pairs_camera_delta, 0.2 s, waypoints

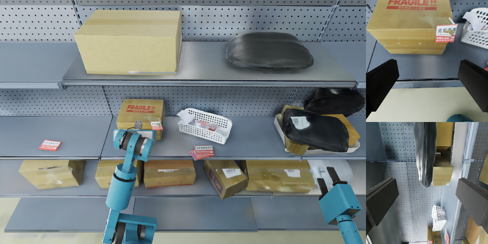R 542 205 829, 8 -71 69, 0 70 72, 72. L -172 53 920, 2 1 100, 100 2 -2, 72. Base. Camera 873, 0 -69 -72

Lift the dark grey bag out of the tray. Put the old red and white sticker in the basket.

R: position x=+0 y=+0 z=+0 rotation rx=+0.0 ry=-0.1 rz=+0.0 | L: position x=+0 y=+0 z=+0 | base forward=+9 left=-5 turn_left=-0.3
